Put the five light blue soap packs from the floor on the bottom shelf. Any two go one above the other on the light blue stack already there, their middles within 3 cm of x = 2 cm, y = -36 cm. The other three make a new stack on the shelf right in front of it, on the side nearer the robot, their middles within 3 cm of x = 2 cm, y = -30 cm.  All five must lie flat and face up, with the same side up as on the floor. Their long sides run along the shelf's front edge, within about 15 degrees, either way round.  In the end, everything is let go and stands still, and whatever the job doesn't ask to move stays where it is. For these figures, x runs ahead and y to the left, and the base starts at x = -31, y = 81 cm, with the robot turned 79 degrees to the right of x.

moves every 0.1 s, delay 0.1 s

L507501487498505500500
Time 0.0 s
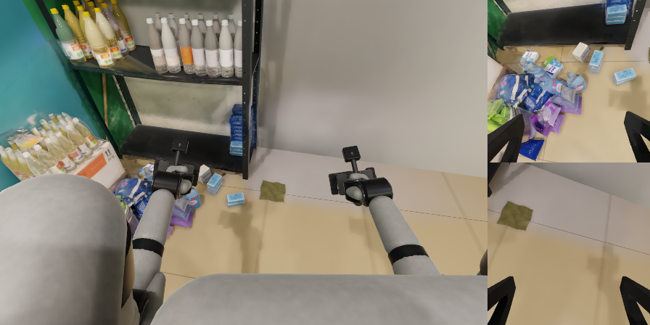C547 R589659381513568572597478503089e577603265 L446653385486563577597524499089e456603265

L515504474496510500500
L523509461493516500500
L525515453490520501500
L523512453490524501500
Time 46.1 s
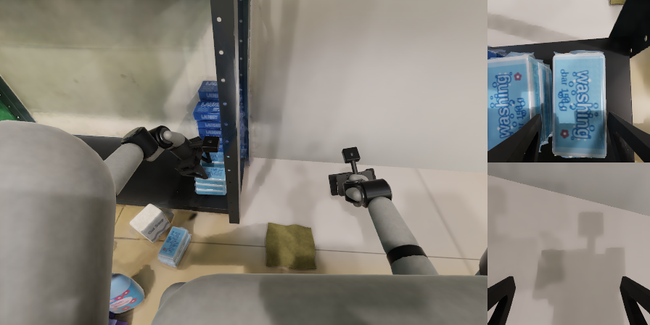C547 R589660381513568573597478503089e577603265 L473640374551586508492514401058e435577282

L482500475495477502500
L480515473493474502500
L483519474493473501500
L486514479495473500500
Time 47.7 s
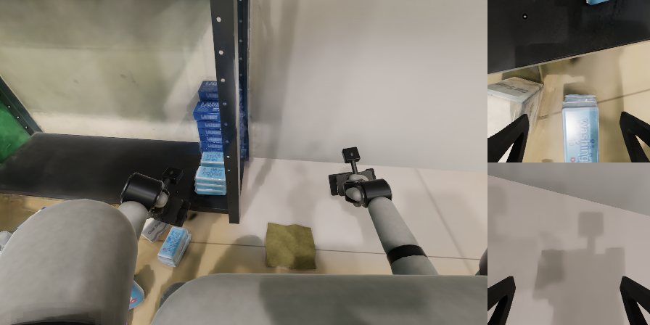C547 R589660381513568573597478503089e577603265 L449657341509594534596500473081e443602246

L502515473
L501512477
L503507488
L503503496
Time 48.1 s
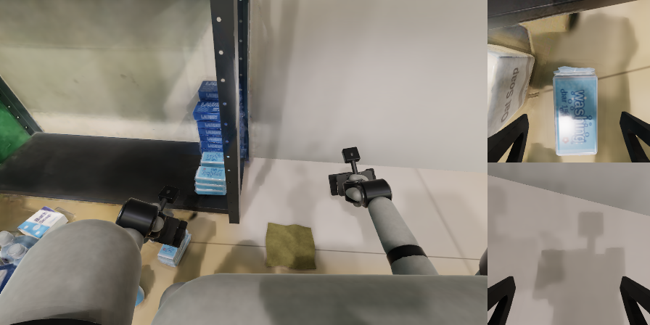C547 R589660381513568573597478503089e577603265 L449663331509594533596500473081e444603237

L503500500
L503499501
L503499501
L503499501
L502500501
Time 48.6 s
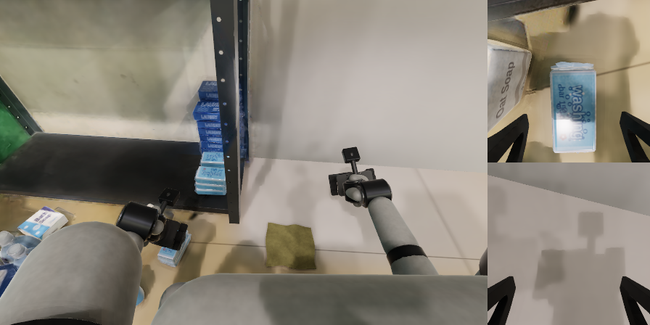C547 R589660381513568573597478503089e577603265 L449663330509594533596500473081e445604236

hold
hold
L500509500
L499518500
L498527497
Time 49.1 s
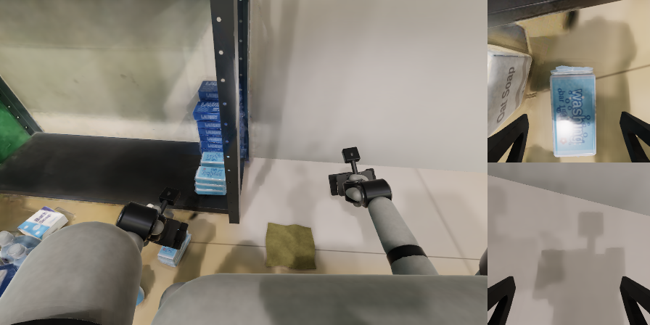C547 R589660381513568573597478503089e577603265 L449664331510594534596500473081e445604236

L500529497
L501527498
L500525497
L500521499
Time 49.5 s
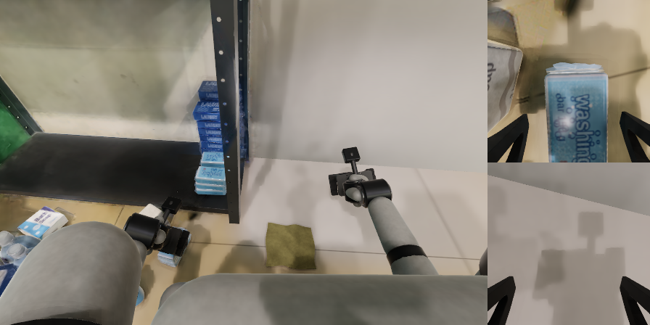C547 R589660381513568573597478503089e577603265 L449674330511594533596499473081e447605236

L499519500
L500516500
L500514499
L500509499
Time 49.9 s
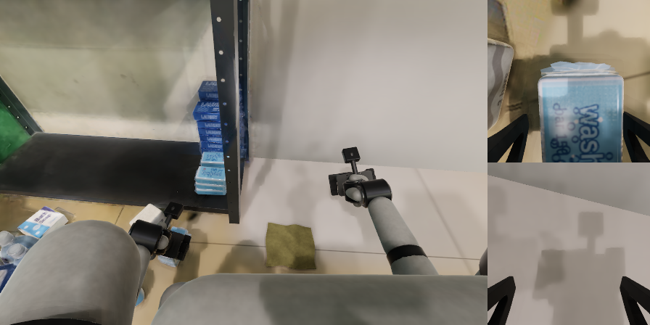C547 R589660381513568573597478503089e577603265 L449681330511594533596499473081e448605237

L499505499
L500503500
L500503500
L500503499
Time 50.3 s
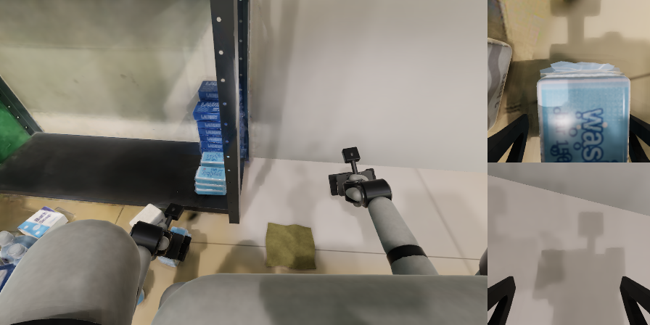C547 R589660381513568573597478503089e577603265 L449682330510594533596499473081e449605237

L500502499500500501460
L500501499500500501460
L501501499500500500460
L500501500500500500460
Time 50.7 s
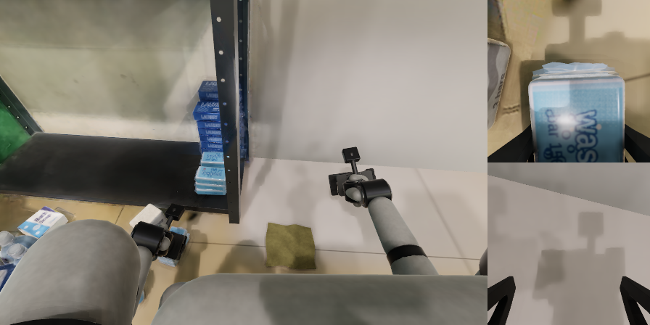C547 R589660381513568573597478503089e577603265 L449682330510594533596500473051e449606237

L499501500500500500460
L500501500500500500460
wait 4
L500486500500502500490
L500471501501505500490
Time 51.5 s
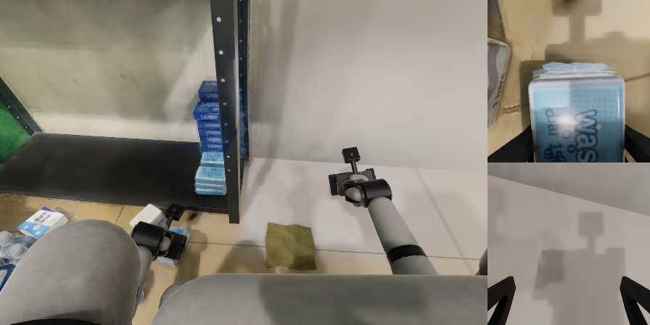C547 R589660381513568573597478503089e577603265 L449682330509594533596500473051e448605237

L502454509503513501490
L502445516504518502490
L503444522504523503490
L505446528504527503490
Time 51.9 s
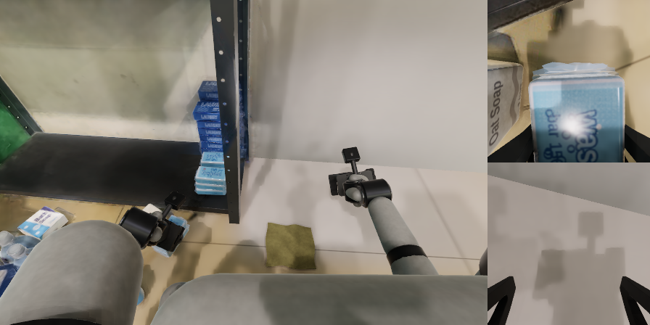C547 R589660381513568573597478503089e577603265 L450665332514593533589502455051e437598238

L508452532504528503490
L510456534505528503490
L511461536505528502490
L509466538504527503490
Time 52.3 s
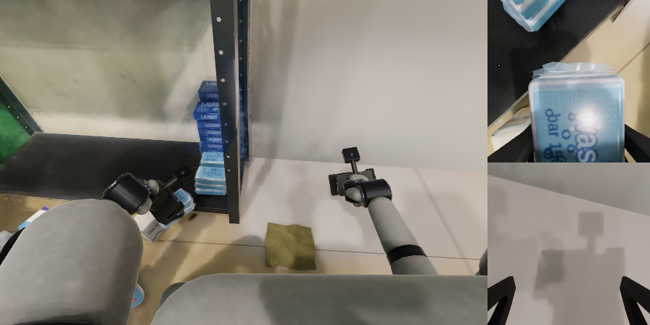C547 R589660381513568573597478503089e577603265 L455648344525592530565507424051e423584249

L508469541505526504490
L512468544506526504490
L515472546505525503490
L520476546505524502490
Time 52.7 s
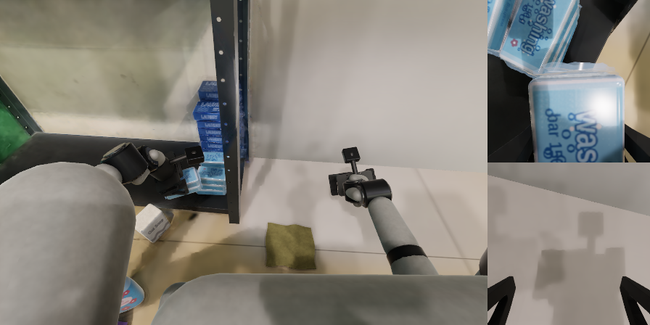C547 R589660381513568573597478503089e577603265 L460638358531592523531513406051e420574263

L524481545505521502490
L527485542504519501490
L529490536504516500490
L527493531503513500490
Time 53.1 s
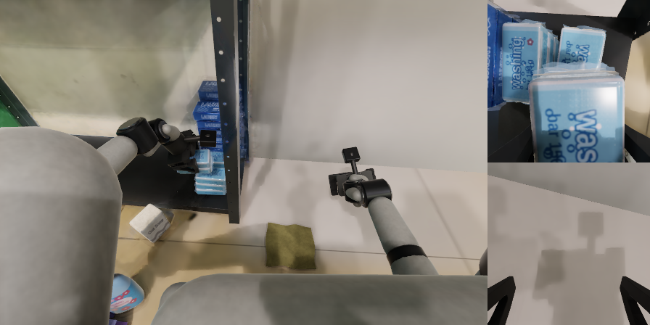C547 R589660381513568573597478503089e577603265 L468634374535592518502518402051e428572277

L523496523502509500490
L520497519502507500490
L513497511502504500490
L506496505
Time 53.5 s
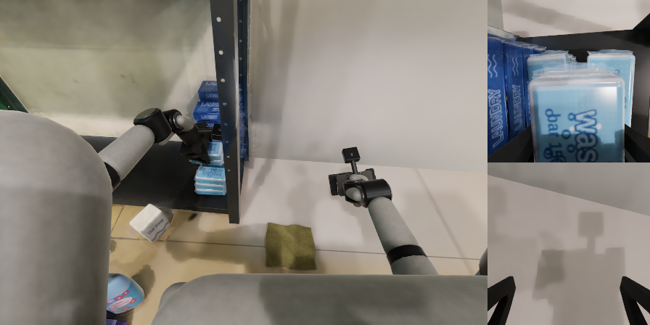C547 R589660381513568573597478503089e577603265 L475635382536592516490520403051e436573286

L502496503
L501495503
L500495503
L500496502
